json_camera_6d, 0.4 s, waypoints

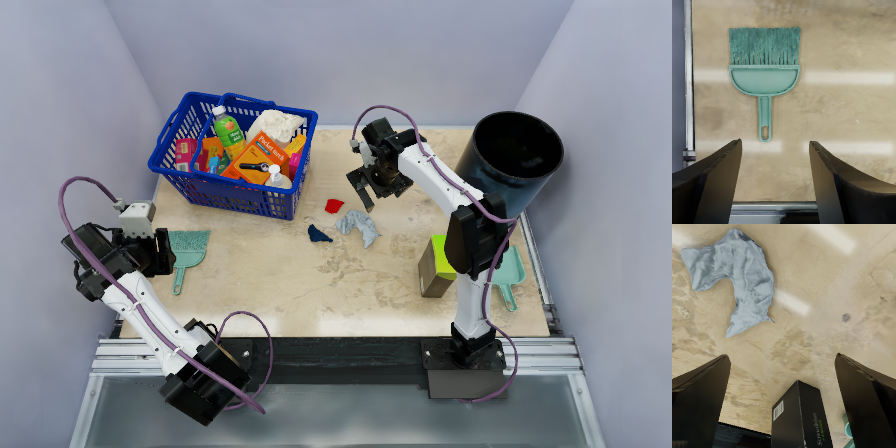R 121 -65 999, -12 26 96, 86 -46 23, 87. L -403 74 855, -2 -28 96, 100 -1 2, 55. Camera 978, 1 -48 -88
{"right": {"position": [0.121, -0.065, 0.999], "rotation": [-0.503, -0.848, 0.166, 0.857, -0.463, 0.226], "gripper": 0.087}, "left": {"position": [-0.403, 0.074, 0.855], "rotation": [-0.003, -0.961, -0.278, 1.000, -0.008, 0.016], "gripper": 0.055}}

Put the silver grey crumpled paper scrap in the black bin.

{"right": {"position": [0.098, -0.032, 1.041], "rotation": [-0.565, -0.800, 0.203, 0.816, -0.505, 0.280], "gripper": 0.088}, "left": {"position": [-0.403, 0.074, 0.855], "rotation": [-0.002, -0.960, -0.279, 1.000, -0.007, 0.016], "gripper": 0.055}}
